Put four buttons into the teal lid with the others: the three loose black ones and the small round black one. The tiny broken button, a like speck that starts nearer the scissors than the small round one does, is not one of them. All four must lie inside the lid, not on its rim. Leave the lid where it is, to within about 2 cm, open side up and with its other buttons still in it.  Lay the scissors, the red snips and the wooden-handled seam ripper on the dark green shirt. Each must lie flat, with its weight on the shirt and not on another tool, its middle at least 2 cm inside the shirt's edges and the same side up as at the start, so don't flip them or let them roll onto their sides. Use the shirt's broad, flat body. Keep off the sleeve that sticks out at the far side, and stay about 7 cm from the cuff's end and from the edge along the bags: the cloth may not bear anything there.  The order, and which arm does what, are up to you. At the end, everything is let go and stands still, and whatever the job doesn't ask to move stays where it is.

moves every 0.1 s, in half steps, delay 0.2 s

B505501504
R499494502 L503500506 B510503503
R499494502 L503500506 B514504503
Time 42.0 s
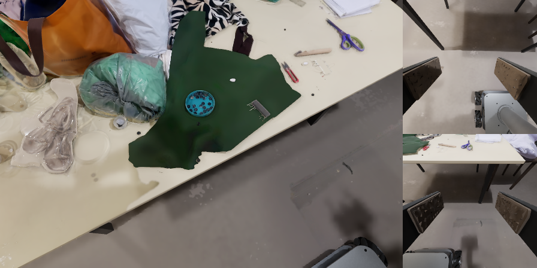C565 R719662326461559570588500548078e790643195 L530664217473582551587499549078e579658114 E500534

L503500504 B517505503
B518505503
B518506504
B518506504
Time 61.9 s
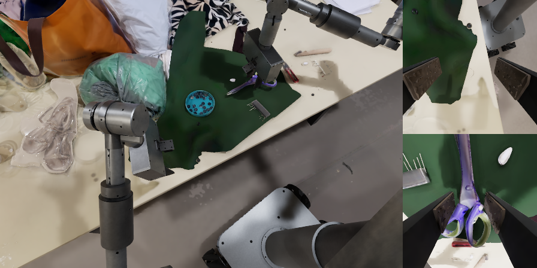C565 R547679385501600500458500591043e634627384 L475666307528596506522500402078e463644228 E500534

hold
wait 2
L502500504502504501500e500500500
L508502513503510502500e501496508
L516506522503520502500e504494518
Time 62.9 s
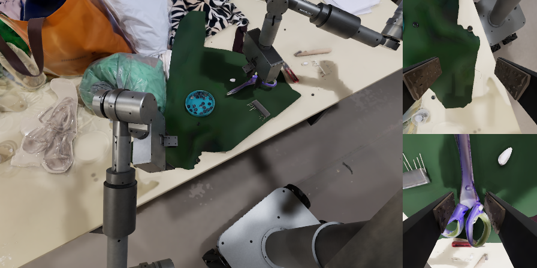C565 R547679385501600500458500591043e634627384 L479667313525597503499503400078e463641234 E500534

L539514555509552512500e512476547
L539514557508556513500e512474550
L538514556508556513500e514472551
L534512554506554512500e516472548
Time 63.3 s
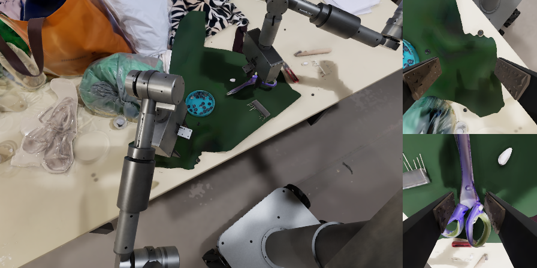C565 R547679385501600500458500591043e634627384 L487671324518598500460507409078e465637243 E500534

L530512550505554514500e518472546
L526510548505550514500e517472541
L523510543503544512500e515474536
L518508536504540511500e514478531
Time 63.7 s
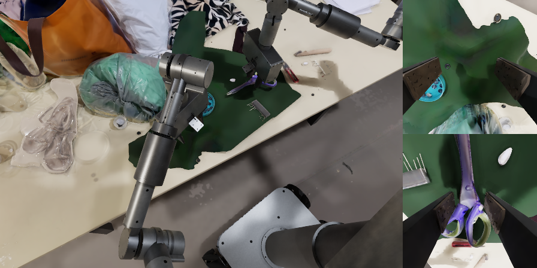C565 R547679385501600500458500591043e634627384 L493674335509600499427505432078e468631253 E500534

L513504530503532510500e512482524
L509502522501522508500e510486520
L505500514501514506500e506490512
L502500504e502496504
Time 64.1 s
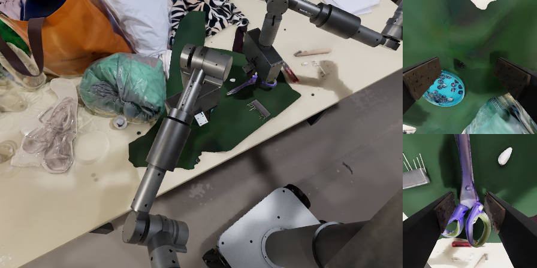C565 R547679385501600500458500591043e634627384 L496675341501600499413501452078e470627258 E500534

hold
hold
hold
hold
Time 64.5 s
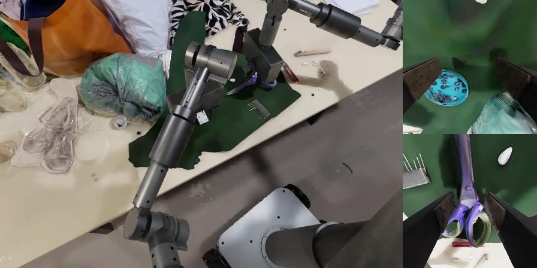C565 R547679385501600500458500591043e634627383 L496675342500600499411500454078e471626259 E500534

R500502500 L505512504501500498494
R501506498 L507522508501500498494
R500506500 L507526508500500500489
R500506500 L508526509500500500489
R500506500e496516485 L507520508498500499489
R500510500e496518479 L503516502498500499489
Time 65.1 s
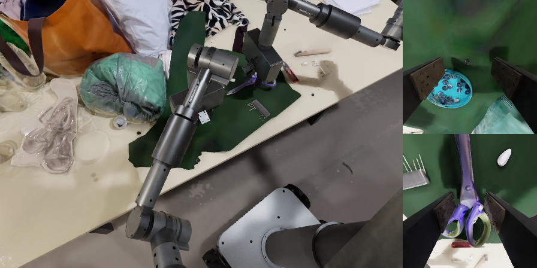C565 R546679385500600500458500591043e634627383 L498679344501600501411501454064e472627260 E500534

R501514498 L502514501500500500489
R501514498 L500512500500500500489
R500514500 L500512500500500500489
R500512500 L500510500500500500489
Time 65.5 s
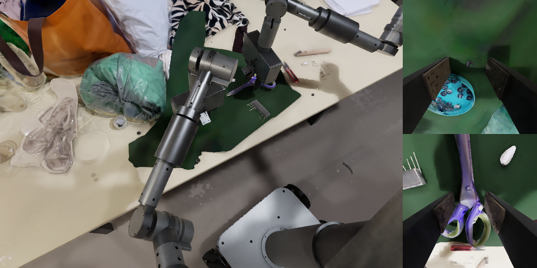C565 R547681385500600500458500591043e633630381 L498682345501600500411501454049e473627260 E500534

R500510500e496514485 L501510498500500500489
R500506500500500500517e496512485 L501506498500500500489
R501502498500500500517 L500502500500500500489
R501500498500500500506 L500500500500500500489
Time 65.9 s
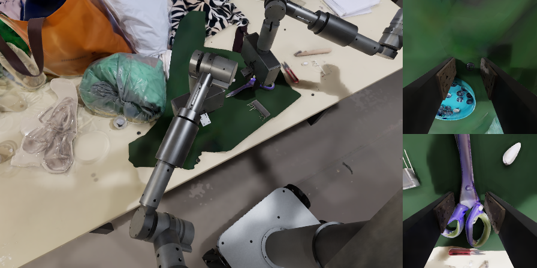C565 R546683385500600501458499591048e633631379 L498684344501600500411501454032e474628259 E500534

L500500500500500500489
L500500500500500500489
L500500500500500500490
L500500500500500500492
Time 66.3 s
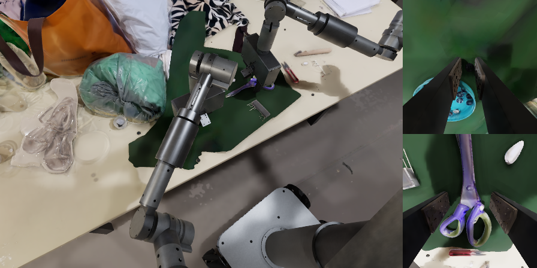C565 R546684385500600501458500591060e633632379 L498684344501600500411501454014e474628259 E500534

L500500500500500500494
L500500500500500500495
L500500500500500500495
R500492500 L500488500500500500504
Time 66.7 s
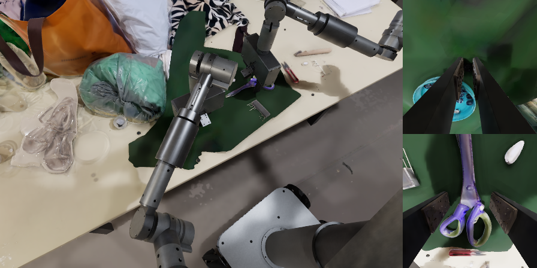C565 R546684385500600501458500591060e633632379 L498684344501600500411501454012e474628259 E500534

R500484500 L500476500
R499480502 L498472499
R499480502 L500470500
R500480500 L499470502
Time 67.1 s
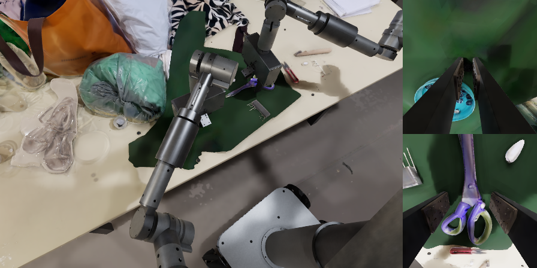C565 R547683385501600500458500591060e633632379 L498683344501600499411501454012e474628259 E500534

R500480500e490502490 L499470502
R500480500e488504489 L500470500
R500490497 L500482500
R498496499 L500496500
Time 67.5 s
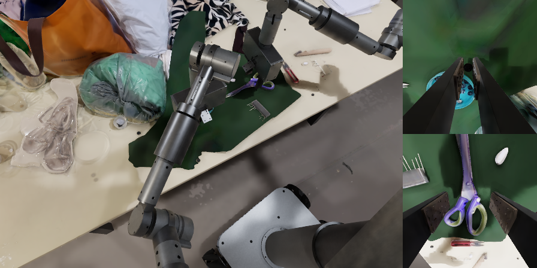C565 R546677385500600500459500591060e632631379 L499676344501600499411501454012e473626261 E500534

hold
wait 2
R505500506e504502498
R520498523499502502500e518514496
R545498544496504505500e537526491
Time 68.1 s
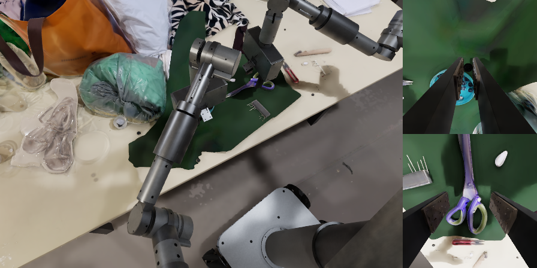C565 R547677386500600500458500591060e633632378 L499675344501600499411501455012e473625261 E500534

R572500567495508506500e554538486
R602502590496514505500e567542481
R632504603499518502500e577542478
R657508607500522500500e582540475
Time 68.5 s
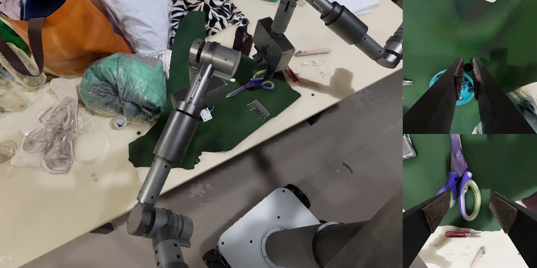C565 R557676396497600498461500592060e640637375 L499675344501600499411501454012e473625261 E500534

R675510603501526498500e583536473
R685512591501526496500e579530472
R672510571500524493500e568522476
R639508548500520493500e552514482
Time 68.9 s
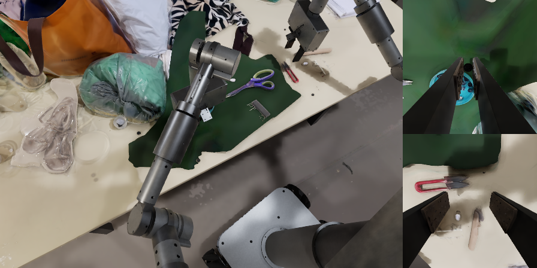C565 R595677420497600499478500597060e657645370 L499675344501600499411501454012e473625261 E500534

R586504525501512496500e532508487
R534502508e514504495
R507500500
hold
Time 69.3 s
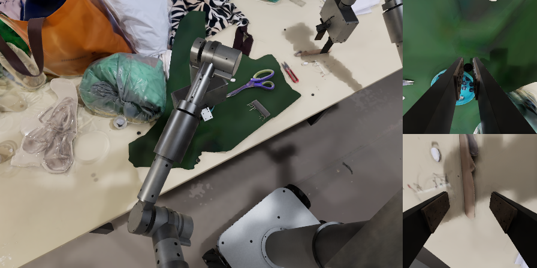C565 R617678427501600500488500599060e666648367 L499675344501600499411501455012e473625262 E500534

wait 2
L501504526508500503500e508496506
L506510582522502511500e524492518
L507510620532506517500e535486526
L511502601529508515500e529488522
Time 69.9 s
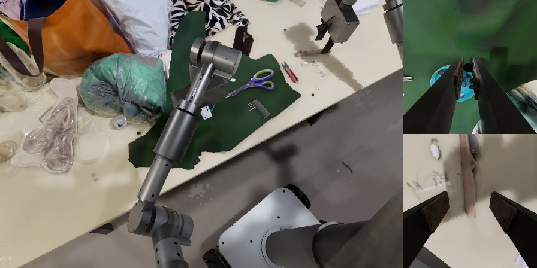C565 R617678427501600500488500599060e666648367 L498676349499600504411501454012e474625262 E500534

L505498544512504507500e513496510
L502498507
hold
hold
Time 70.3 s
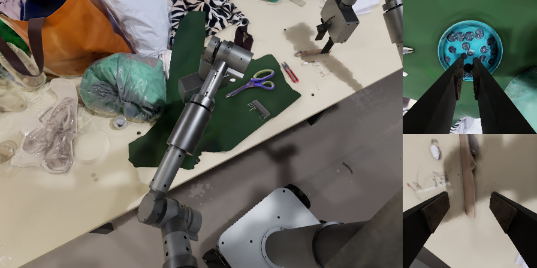C565 R616678427501600500488500599060e666648367 L499677364492598519410501457012e478623266 E500534

hold
R503510502500500500494 L499504502
R508522503500498500494 L499506502
R510526503500498500489 L497506500
R510526503500498500489 L497506500
R504524501500498500493 L497510500
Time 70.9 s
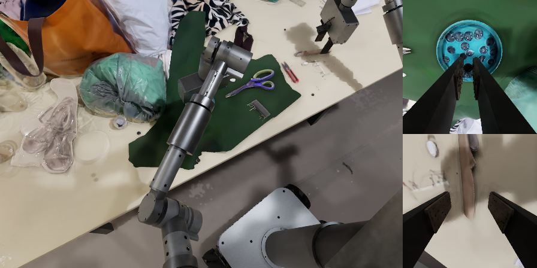C565 R617681428500600501487499599049e667648366 L499677364492598519410500457012e478623266 E500534

R503524500 L496514499
R500518500 L496514499
R500514500 L496514499
R500506500500500500494 L497508500500500500517
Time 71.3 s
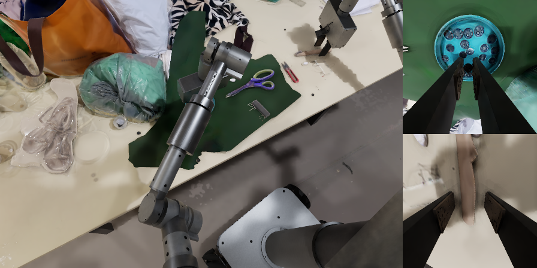C565 R618686428500600501486499599043e669649364 L498679365492598519410501457012e478623266 E500534

R500502500500500500494 L500502500500500500517
R500500500500500500489 L500500500500500500506
R500500500500500500489
R500500500500500500489
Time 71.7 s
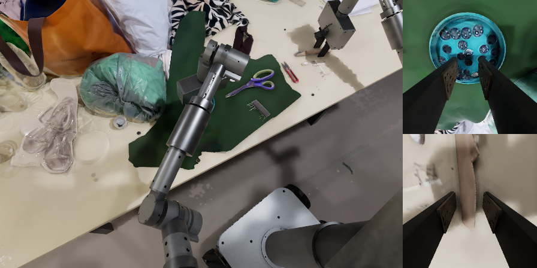C565 R618686428500600501486499599035e669650364 L498680365492598519410501457028e478624265 E500534

R500500500500500500489
R500500500500500500489
R500500500500500500489
R500500500500500500489
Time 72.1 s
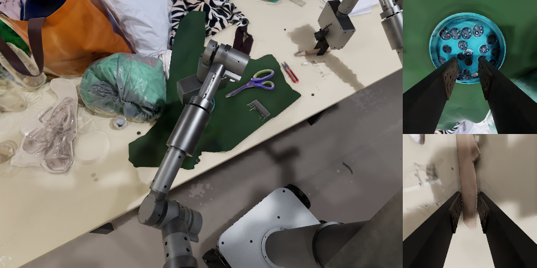C565 R618686428500600501486499599022e669650364 L498680365492598519410501457028e478624265 E500534

R500500500500500500494
R502500501500500500494
R501488498500500500494 L500492500
R500476500500500500504 L500484500
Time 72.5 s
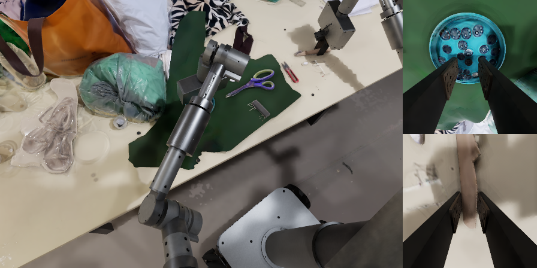C565 R618686428500600501486499599022e669650364 L498680365492598519410501457028e478624265 E500534

R500472500 L500480500
R499470502 L500480500
R500470500 L500480500
R500470500 L500480500
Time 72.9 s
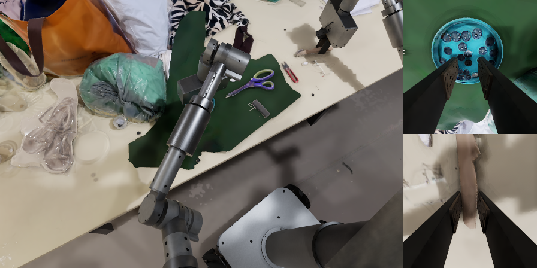C565 R618683427501600500486500599022e669649365 L498678364492598519410500457028e478624265 E500534

R500470500 L500480500
R499474502 L500484500
R499486502 L500492500
hold
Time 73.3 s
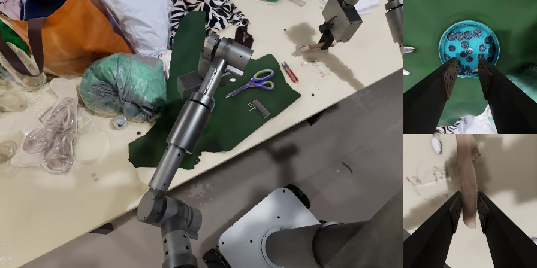C565 R618677427501600500485500599022e668647367 L499674364492598519409500458028e478622266 E500534

hold
hold
L500502490500498500500e496506495
L502506461496490495500e486518479
L502512424493482490500e475534461
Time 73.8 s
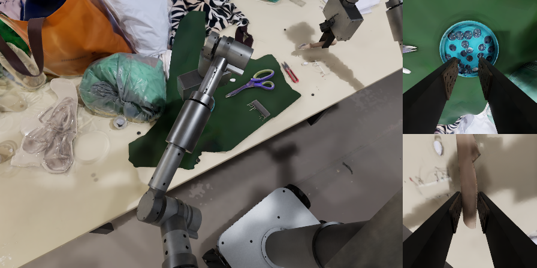C565 R618676427501600500486500599022e667647368 L499673364492598519409501458028e477623266 E500534

L499518392488476489500e466546442
L497520368484472488500e463552430
L495516354484470488500e463552420
L496510352486472492500e465550416
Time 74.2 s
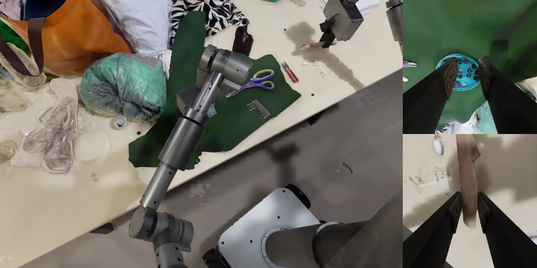C565 R618676427501600500486500599022e667647368 L500674347496599513417504445028e472629258 E500534

L495508364486476495500e473542422
L493504390488482496500e481530438
L493502432493488500500e487518460
L498502473e495506484
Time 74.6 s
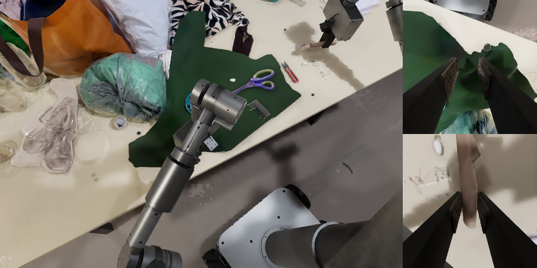C565 R618676427501600500486500599022e667647368 L499676316500600501430501428028e466638242 E500534

L499502494
hold
hold
hold
